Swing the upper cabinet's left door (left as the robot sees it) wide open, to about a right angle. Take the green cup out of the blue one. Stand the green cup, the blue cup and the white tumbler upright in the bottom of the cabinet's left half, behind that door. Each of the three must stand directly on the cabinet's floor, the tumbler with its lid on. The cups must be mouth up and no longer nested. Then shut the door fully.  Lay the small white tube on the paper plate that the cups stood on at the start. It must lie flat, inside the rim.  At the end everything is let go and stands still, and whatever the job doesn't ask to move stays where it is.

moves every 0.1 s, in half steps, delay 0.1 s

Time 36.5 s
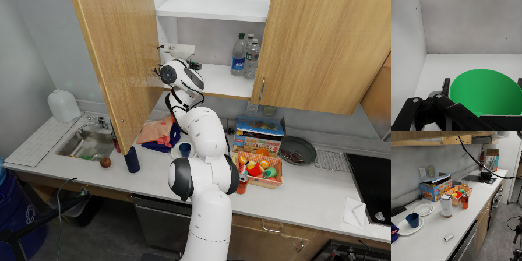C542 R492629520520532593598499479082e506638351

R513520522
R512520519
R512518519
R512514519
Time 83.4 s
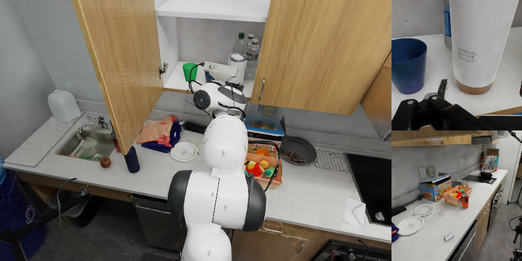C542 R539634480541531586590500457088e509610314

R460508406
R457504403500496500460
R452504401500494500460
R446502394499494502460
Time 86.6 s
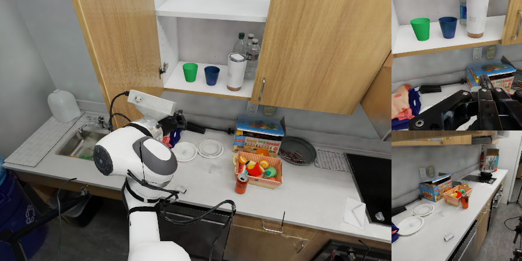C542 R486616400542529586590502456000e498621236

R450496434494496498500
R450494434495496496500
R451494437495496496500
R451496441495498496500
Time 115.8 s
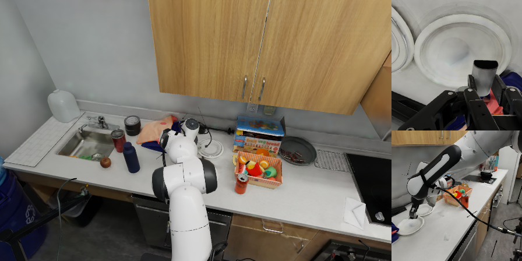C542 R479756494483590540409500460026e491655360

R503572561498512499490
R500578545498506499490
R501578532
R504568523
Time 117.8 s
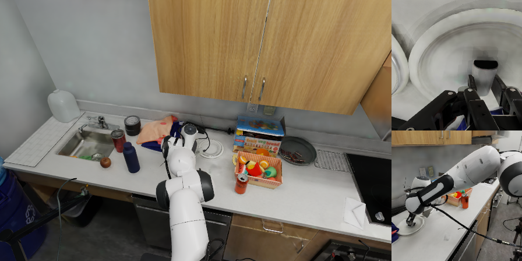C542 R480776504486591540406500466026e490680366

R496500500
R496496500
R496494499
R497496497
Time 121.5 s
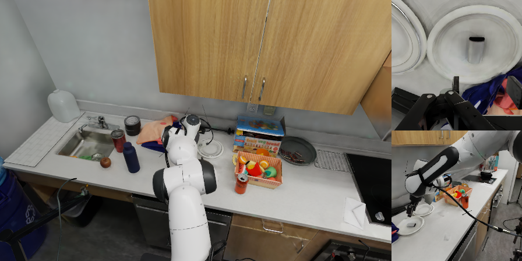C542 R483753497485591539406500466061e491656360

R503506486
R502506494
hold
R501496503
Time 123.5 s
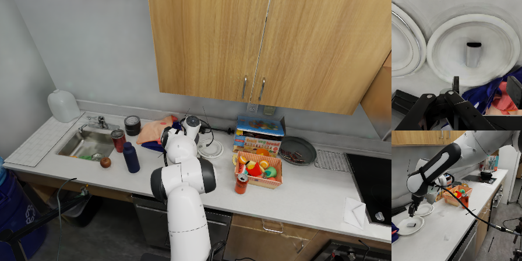C542 R483753494486591540406500466061e490653359

done
